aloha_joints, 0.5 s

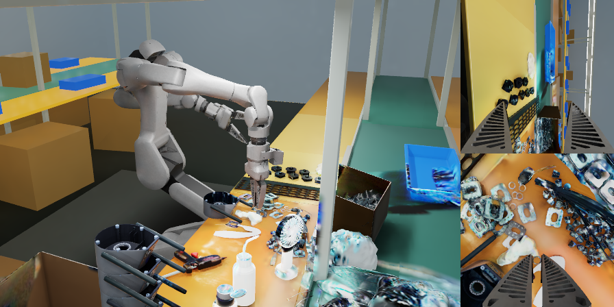R joints 18 -37 -119 -76 73 -69 31, 555 -263 82, 0 0 -100, 71 -71 0, 16. L joints 153 -18 -14 -163 -97 21 25, 362 263 192, 93 1 -38, 38 -1 93, 119. Camera 955 -1670 813, -32 88 -34, 94 34 0
[2.664, -0.319, -0.244, -2.839, -1.693, 0.372, 0.445, 0.99, 0.314, -0.650, -2.072, -1.330, 1.269, -1.200, 0.536, 0.14]

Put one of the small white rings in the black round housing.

[2.664, -0.319, -0.244, -2.839, -1.693, 0.372, 0.445, 0.99, 0.338, -0.736, -2.036, -1.473, 1.368, -1.267, 0.398, 0.07]
